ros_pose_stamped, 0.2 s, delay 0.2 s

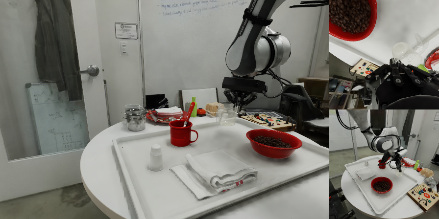R 630 -116 118, 27 -23 -93, 82 56 10, 5. Camera 128 500 311, 85 -46 -25, -47 -88 -1
pose: {position: {x: 0.6296, y: -0.1164, z: 0.1184}, orientation: {x: 0.465, y: 0.866, z: -0.038, w: 0.177}}
gripper: {position: 0.0047}

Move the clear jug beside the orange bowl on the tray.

pose: {position: {x: 0.5927, y: -0.1231, z: 0.0989}, orientation: {x: 0.471, y: 0.864, z: -0.034, w: 0.176}}
gripper: {position: 0.0000}
